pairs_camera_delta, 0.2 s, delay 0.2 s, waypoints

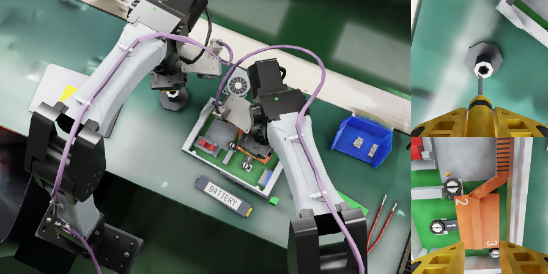R 107 4 1022, -7 20 98, 53 -83 20, 24. L -69 -121 986, 0 21 98, 6 98 -21, 19. Camera 1064, 0 -24 -97

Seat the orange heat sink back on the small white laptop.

R: position x=-4 y=+2 z=+5 rotation rx=+0.1 ry=-0.8 rz=-1.7 grip=-1 | L: position x=+0 y=+0 z=+0 rotation rx=-0.2 ry=+0.3 rz=-0.2 grip=-14
